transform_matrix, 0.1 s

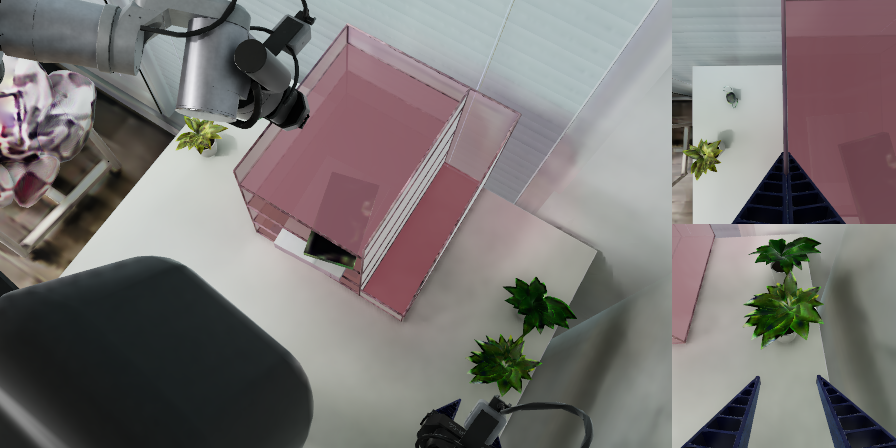R 305 -240 79, 74 6 -67, 7 -100 0, 57. L 460 252 237, 42 5 -91, 11 -99 0, 3. Camera 123 -117 1068, 27 22 -94, 63 -78 0
right matrix: 0.668 0.074 0.740 0.305 0.047 -0.997 0.057 -0.240 0.743 -0.003 -0.670 0.079; gripper: 0.057
left matrix: 0.902 0.107 0.418 0.460 0.096 -0.994 0.046 0.252 0.420 -0.001 -0.907 0.237; gripper: 0.003

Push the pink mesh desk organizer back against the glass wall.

right matrix: 0.668 0.074 0.741 0.305 0.047 -0.997 0.057 -0.240 0.743 -0.003 -0.670 0.079; gripper: 0.058
left matrix: 0.900 0.105 0.423 0.462 0.096 -0.994 0.043 0.252 0.425 0.001 -0.905 0.237; gripper: 0.000
